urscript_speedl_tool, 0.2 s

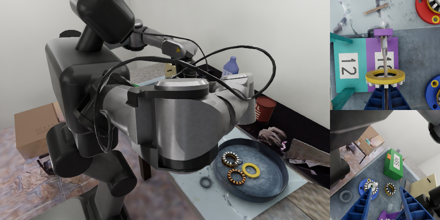R 20 406 590, -62 45 64, 33 -60 73, 45. L 114 573 729, 15 94 -31, -89 -1 -46, 5. Camera 659, 0 62 79, 100 0 0

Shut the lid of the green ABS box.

speedl(in_tool([0.000, 0.000, 0.000, 0.00, 0.00, 0.00]), a=5) # right
rq_move(140) # right
speedl(in_tool([0.049, -0.003, 0.013, 0.00, 0.00, 0.00]), a=5) # left
rq_move(255) # left
